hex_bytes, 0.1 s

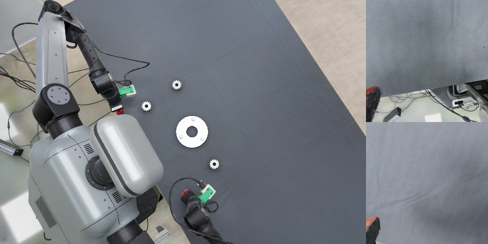R 48 1146 -187, 2 99 11, 70 6 -71, 84. L -271 1169 204, 2 99 -14, 38 -13 -92, 84. Camera 1231, 0 99 11, 100 0 0

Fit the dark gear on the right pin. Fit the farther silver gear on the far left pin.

83B7F681281C82B77E0008417FD7F87ED82D889000
